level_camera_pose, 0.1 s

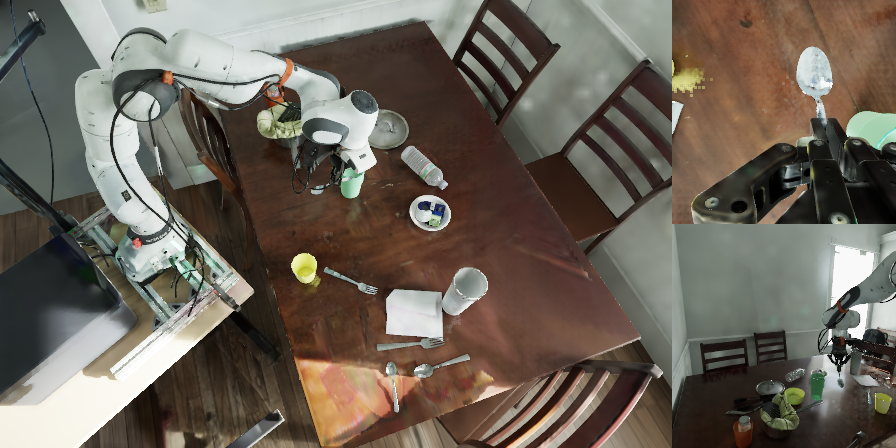R -1 1085 717, -21 98 1, 14 2 99, 9. Camera 1296, 1 89 46, 100 -1 0
R500771429479598501514502599009

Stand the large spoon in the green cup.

R506760439501600499516501599000
